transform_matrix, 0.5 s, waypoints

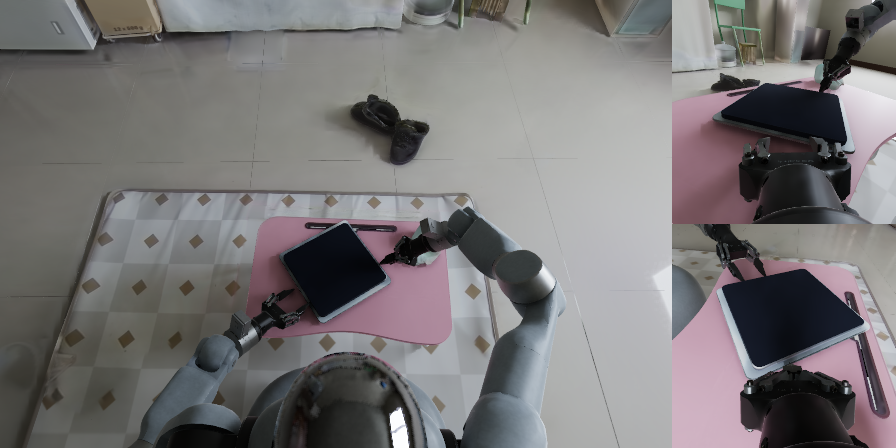R 558 -94 8, -9 70 -71, 99 15 2, 0. L 432 145 19, 69 -61 -40, -63 -77 9, 64. Camera -19 8 1241, 50 3 -87, 5 -100 -1
right matrix: -0.118 0.989 -0.088 0.558 0.702 0.146 0.697 -0.094 0.702 0.021 -0.712 0.008; gripper: 0.000
left matrix: 0.366 -0.629 0.686 0.432 -0.189 -0.772 -0.607 0.145 0.911 0.093 -0.401 0.019; gripper: 0.064

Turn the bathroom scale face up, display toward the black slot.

right matrix: -0.118 0.986 -0.122 0.545 0.697 0.170 0.696 -0.084 0.707 -0.003 -0.707 0.004
left matrix: 0.437 -0.631 0.641 0.437 -0.079 -0.737 -0.671 0.137 0.896 0.243 -0.371 0.039
